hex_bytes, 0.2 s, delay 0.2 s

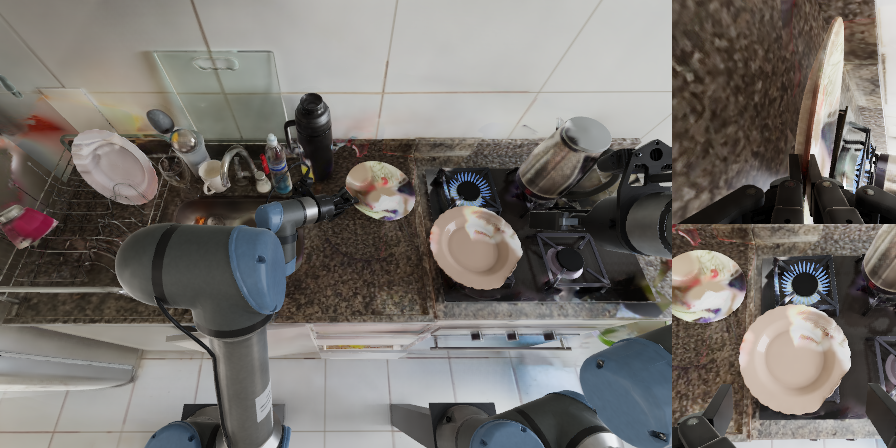R 376 491 258, -1 87 50, 100 1 -1, 88. L 53 847 509, 72 51 47, 42 -86 28, 6. Camera 915, 0 89 45, 100 0 0

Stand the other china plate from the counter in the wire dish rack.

80080080080080080000080587879D800800800FF4
